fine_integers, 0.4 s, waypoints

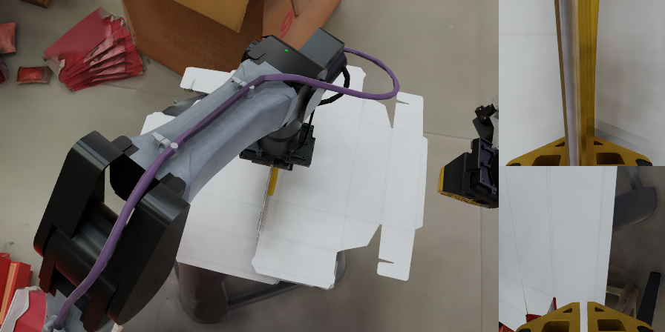R 337 -246 89, 5 49 -87, -11 -86 -49, 0. L 370 -5 44, -1 0 -100, -12 -99 0, 3. Camera 118 7 700, 34 4 -94, 10 -99 0
33703,-24633,8883,-26215,1681,-307,0,37012,-461,4441,31327,-1964,-122,299

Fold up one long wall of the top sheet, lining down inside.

33702,-24615,8884,-26202,1681,-306,0,36640,-1711,3520,31315,-1962,-257,0
